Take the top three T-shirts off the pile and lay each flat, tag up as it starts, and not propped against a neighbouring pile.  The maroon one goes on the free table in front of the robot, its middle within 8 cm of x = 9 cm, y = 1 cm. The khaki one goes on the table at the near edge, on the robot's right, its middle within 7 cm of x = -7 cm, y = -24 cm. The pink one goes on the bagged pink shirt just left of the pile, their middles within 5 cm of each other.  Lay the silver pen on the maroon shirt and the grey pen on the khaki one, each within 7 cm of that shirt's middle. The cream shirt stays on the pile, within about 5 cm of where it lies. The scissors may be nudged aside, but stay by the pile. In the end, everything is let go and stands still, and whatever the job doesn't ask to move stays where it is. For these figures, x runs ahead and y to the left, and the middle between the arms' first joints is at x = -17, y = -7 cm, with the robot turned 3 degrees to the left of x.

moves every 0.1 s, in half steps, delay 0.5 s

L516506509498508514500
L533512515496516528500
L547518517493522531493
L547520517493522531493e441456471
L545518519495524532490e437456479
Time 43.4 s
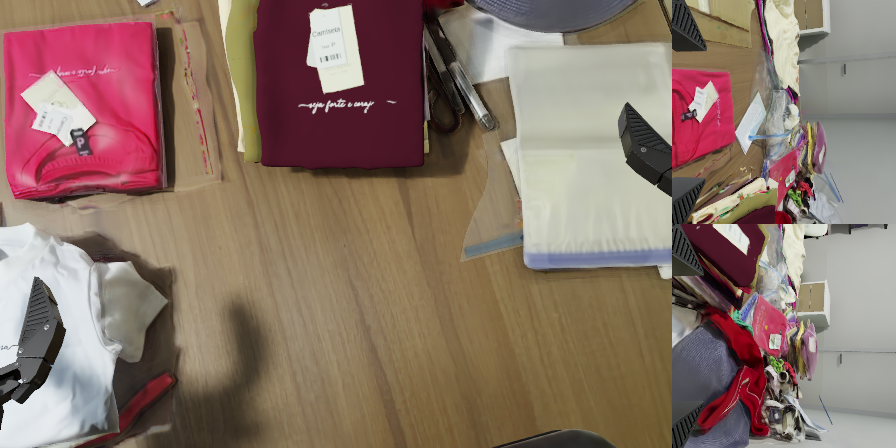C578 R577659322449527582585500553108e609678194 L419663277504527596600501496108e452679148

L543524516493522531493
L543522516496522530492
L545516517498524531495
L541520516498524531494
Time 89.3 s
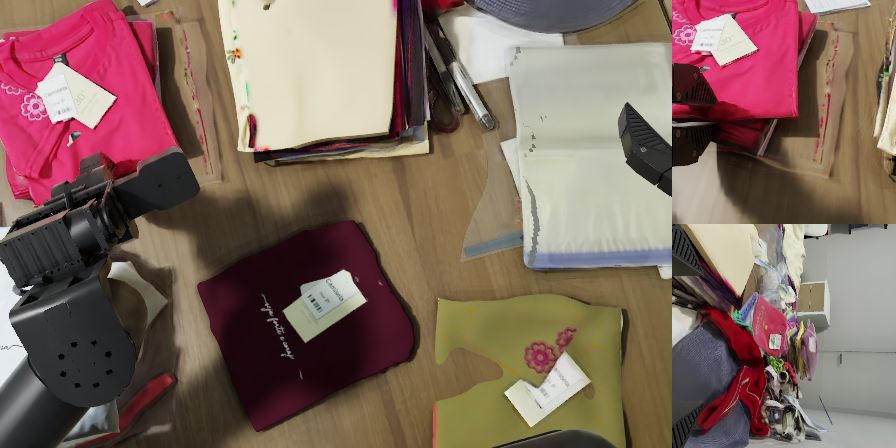C578 R577659322449527582585500553108e609678194 L432706308479585549534553422020e412668206

hold
hold
hold
hold
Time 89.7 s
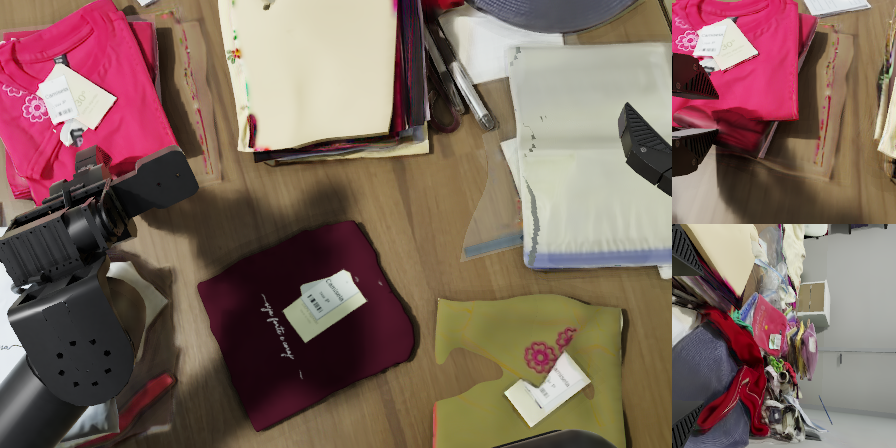C578 R577659322449527582585500553108e609678194 L432706308479585549534553422029e412668206

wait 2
R481522501497502497482 L504480493
R461546500491502495482 L506460485
R447550496490500497484e528480489 L506450487
R449552496491500495474e539476492 L502450486506500502507
R448562494488500492481 L499448481508500502507
R452554495489500495486 L497452482507500504506e471464494
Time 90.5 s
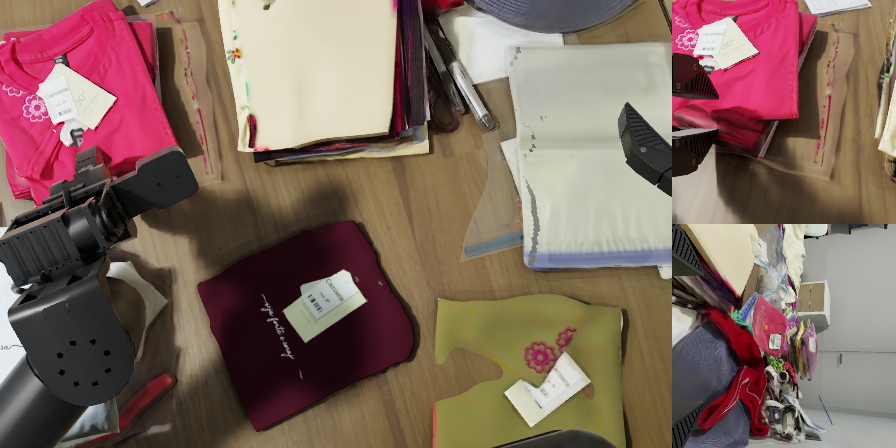C578 R577660323450527582585499552107e609678193 L432706307479585548534553422029e411668206

R447548496490498497477e524494519 L493448481509500505513e467458491
R449552498491500495481e528496526 L492444477511502505512
R451556497489500495486 L492446477511502505509
R453556497489500495479 L488444474513502506517
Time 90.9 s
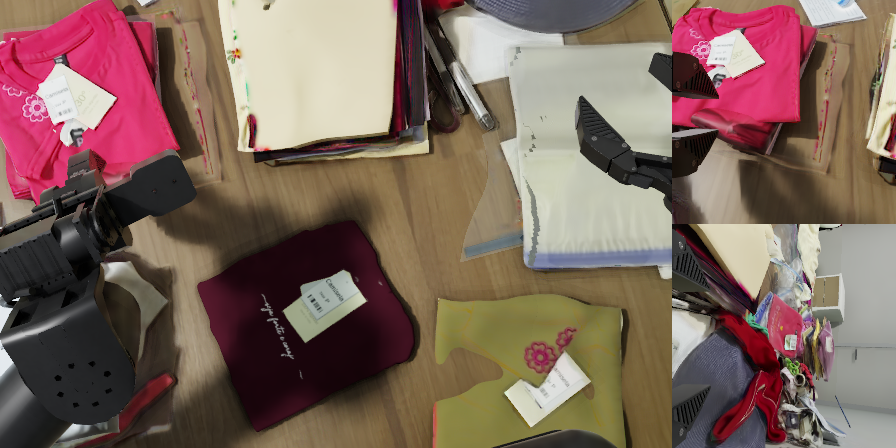C578 R569670323453534582587499550082e613675192 L433697304478584549534554423032e409664206

R458550503491502495483e507508533 L487444472513500506514
R462548504492500498487e508506531 L488446474513500506511
R473532501494498498495 L494466484508500502505
R484526504496500499491 L498484493
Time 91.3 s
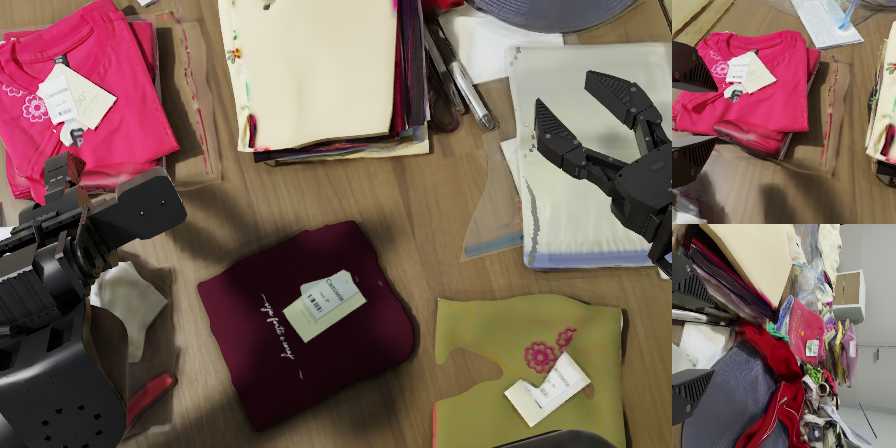C578 R560680323456541580588499548058e616675196 L431687299476580554532559426044e403658204

R487526509498502499491 L499496498
R490528508496502499493
R490522506e510498515
R494516507e513496514
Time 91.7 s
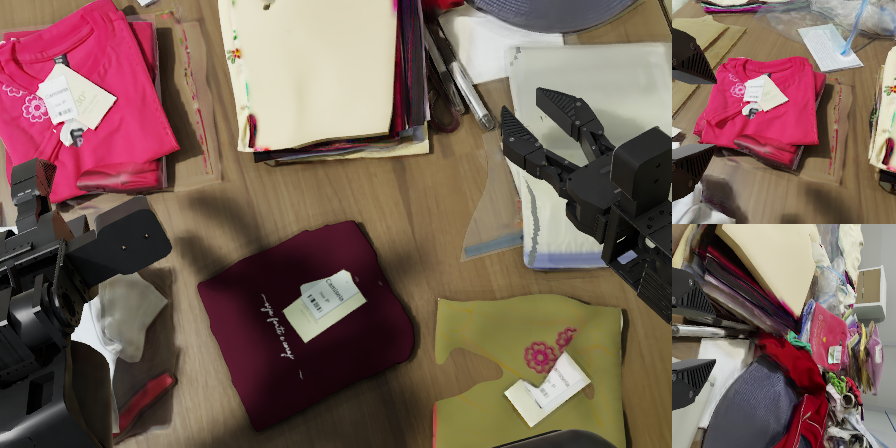C578 R553690323458547578588500547041e617677201 L429677294473575560530566431059e400653199

R495516505499500498500
R495516503
R495512503
R495512503
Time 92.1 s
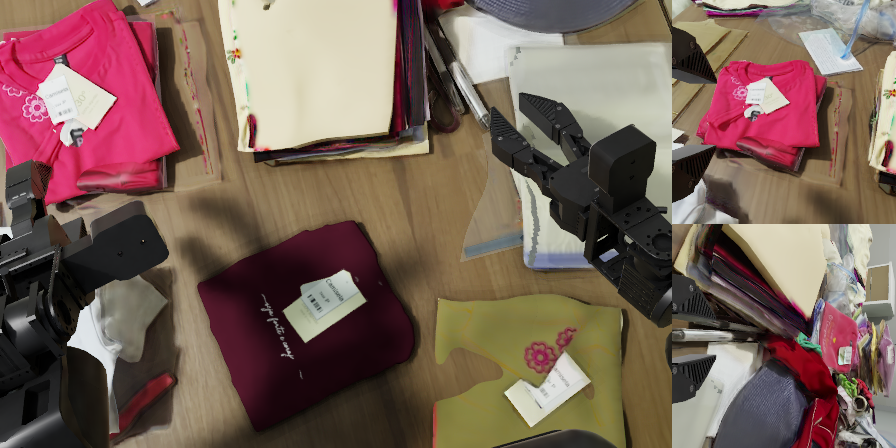C578 R551695324460549577589500546033e616678203 L429676294473575561530567432059e399652198

R495512503498500499500
R498508501
hold
hold
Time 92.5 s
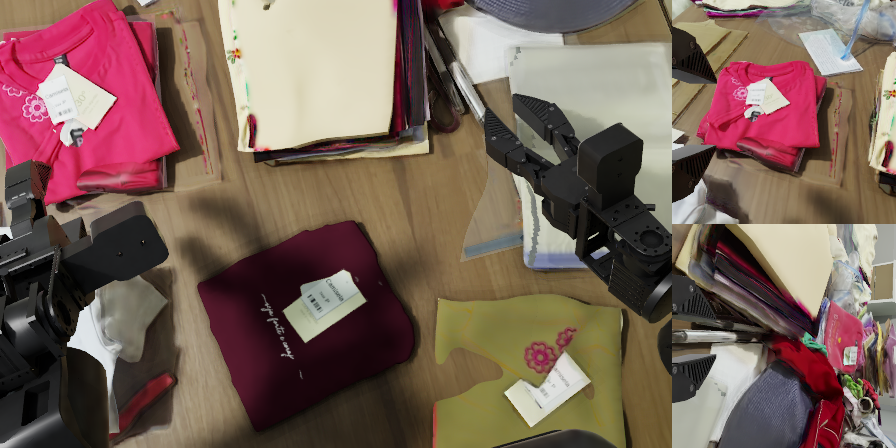C578 R550698325460550577589500546032e617678205 L428676294473574561530567432059e399652198

hold
R493516511498502499500
R486532521
R482538526496500499500
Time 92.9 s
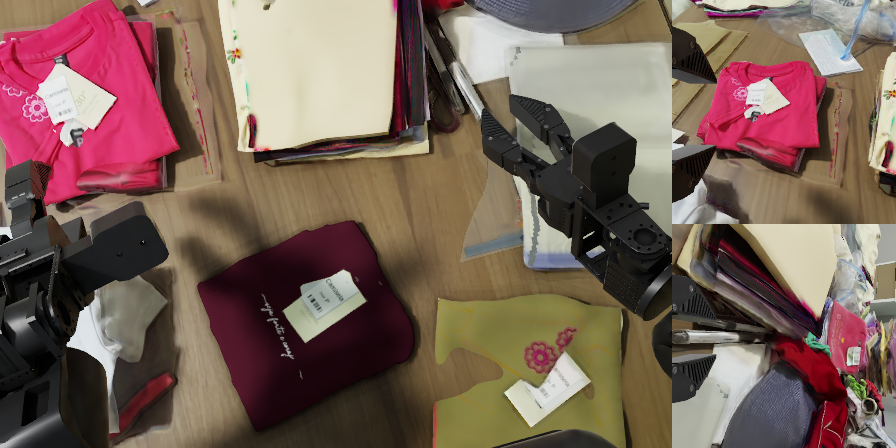C578 R549700326460551576589500546032e617678205 L428676294473574561530567432059e399652198

R482538528
R490528520
R495524505
R498518499
R499520496
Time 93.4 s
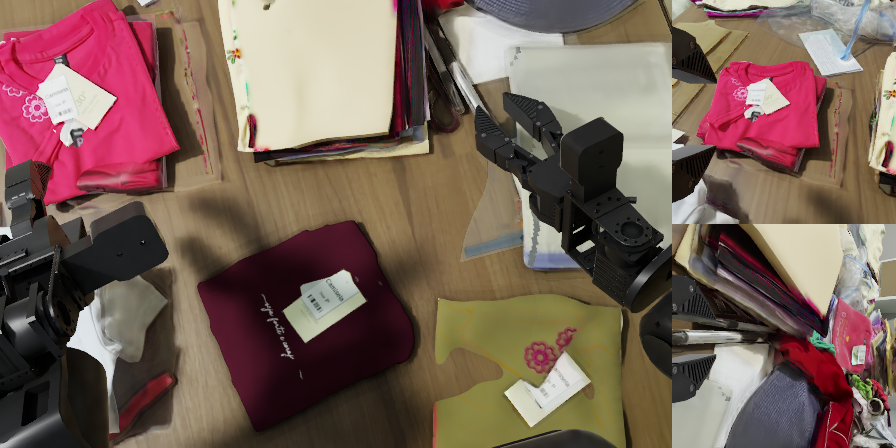C578 R548704328461552576589500545032e615679208 L428676294473574561530567432059e399652198

R501512498499500498468
R501508498499500498468
R500500500500500500477
R500498500500500500485
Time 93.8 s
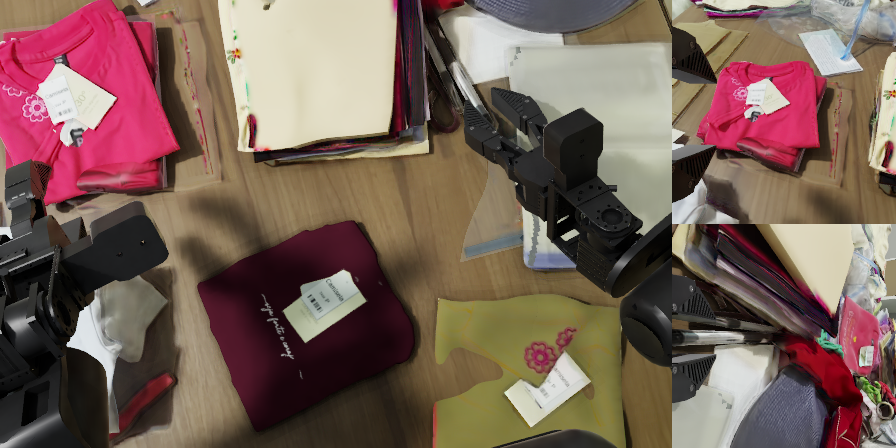C578 R546709331461552576589500545032e614681211 L428676294473574561530567432059e399652198

R500498500500500500485
R500498500502500501485
R512490480
R521484460
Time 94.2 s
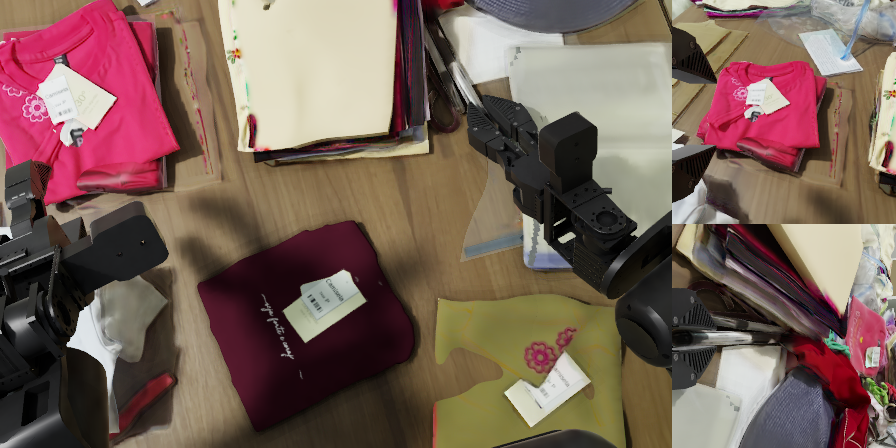C578 R546712331462553575589500545016e614681210 L428676294473574561530567432059e399652198

R525468455502500501490
R521456460506500502490
R518444464509500505490
R518438464509500505490
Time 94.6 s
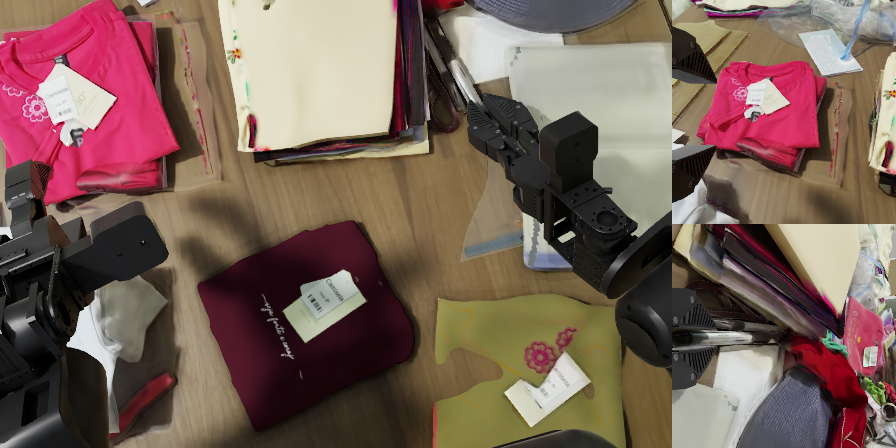C578 R546711331462553576589500545016e615680209 L428676294473574561530567432059e399652198

R515464477
R507488491
hold
hold
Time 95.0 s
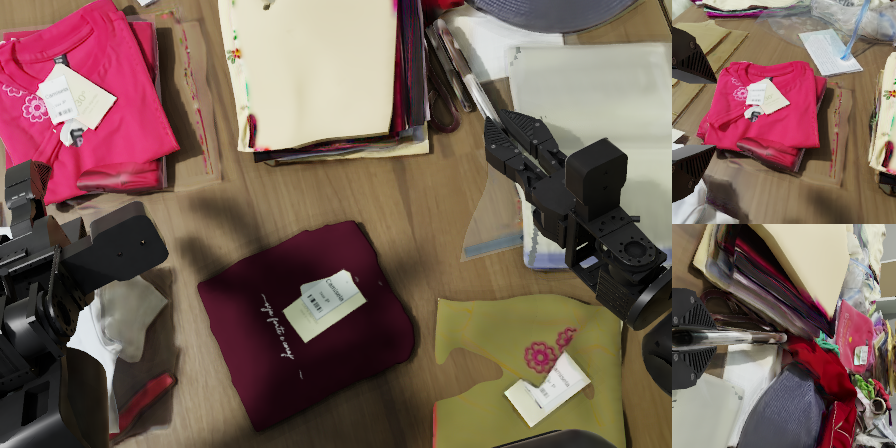C578 R550704323461550577589500545016e618676201 L428676294473574561530567432059e399652198

hold
hold
hold
hold
